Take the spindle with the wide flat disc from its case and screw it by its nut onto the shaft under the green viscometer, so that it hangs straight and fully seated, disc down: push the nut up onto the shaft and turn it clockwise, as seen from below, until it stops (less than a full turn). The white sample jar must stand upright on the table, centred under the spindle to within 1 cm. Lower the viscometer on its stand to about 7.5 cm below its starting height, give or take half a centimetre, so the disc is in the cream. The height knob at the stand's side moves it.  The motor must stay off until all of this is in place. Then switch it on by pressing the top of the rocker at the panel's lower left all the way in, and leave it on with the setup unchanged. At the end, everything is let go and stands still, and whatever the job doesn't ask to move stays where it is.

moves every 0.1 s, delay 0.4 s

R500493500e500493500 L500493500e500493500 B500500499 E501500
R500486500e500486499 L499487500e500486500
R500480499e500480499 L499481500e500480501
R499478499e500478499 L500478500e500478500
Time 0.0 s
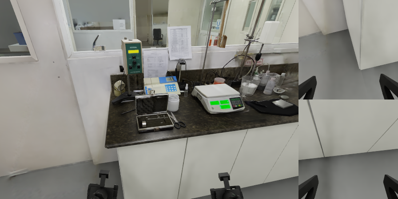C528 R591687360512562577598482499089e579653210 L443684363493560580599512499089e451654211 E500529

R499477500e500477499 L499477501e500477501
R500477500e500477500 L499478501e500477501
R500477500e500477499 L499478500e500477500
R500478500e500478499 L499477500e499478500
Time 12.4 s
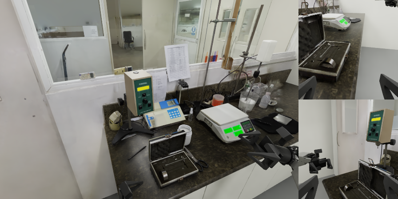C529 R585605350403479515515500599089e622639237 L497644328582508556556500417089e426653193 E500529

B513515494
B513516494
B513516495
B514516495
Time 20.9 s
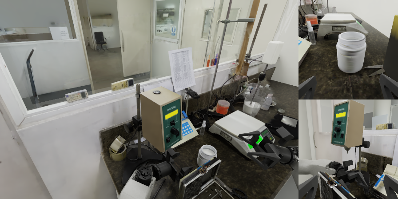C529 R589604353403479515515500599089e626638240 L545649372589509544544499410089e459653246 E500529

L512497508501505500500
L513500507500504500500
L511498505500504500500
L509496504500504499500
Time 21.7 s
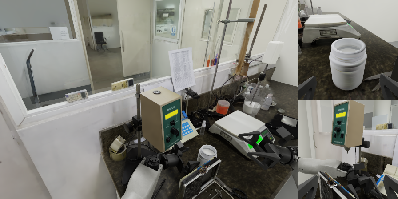C529 R589604353403479515515500599089e626638240 L557649378595509530530500405089e465647261 E500529

L505497503
L501496502
L497499501
L497500501
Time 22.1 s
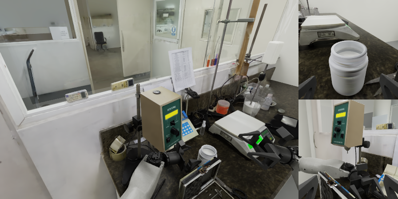C529 R589604353403479515515500599089e626638240 L560648380596509527527500404089e466645264 E500529

L498499501
L499499501
hold
L512499505
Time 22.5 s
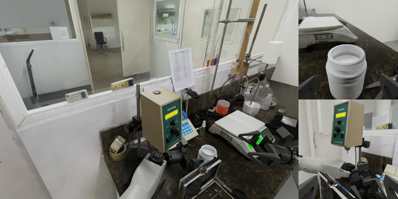C529 R589604353403479515515500599089e626638240 L562647380596509525526500403089e466644266 E500529

L524499509
L522498507
L525493503
L522496504
L520500505e508489513
L514499502e501492510
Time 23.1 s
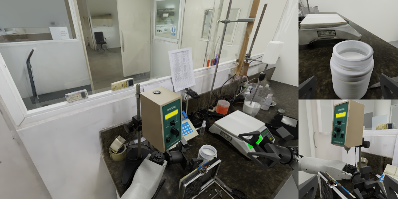C529 R589604353403479515515500599089e626638240 L564650383596509527527499404089e468642268 E500529

L511497502
L507497505
L508498504
L510498502
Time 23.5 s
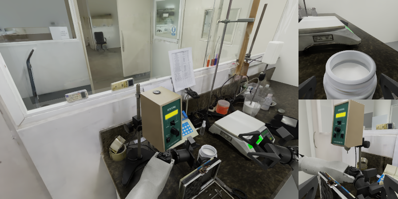C529 R589604353403479515515500599089e626638240 L573649383596509526526500403089e473640271 E500529

L511497501e501493508
L510497502e499492509
L509497501
L503499503
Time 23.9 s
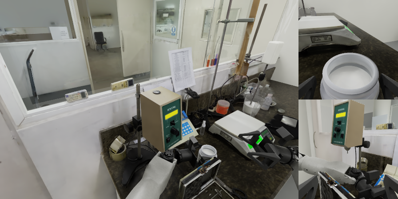C529 R589604353403479515515500599089e626638240 L575650385596509526526500404089e474638274 E500529

L502499501500500500460
L502498500500501500460
L501498500500501500460
L501498500500500500460
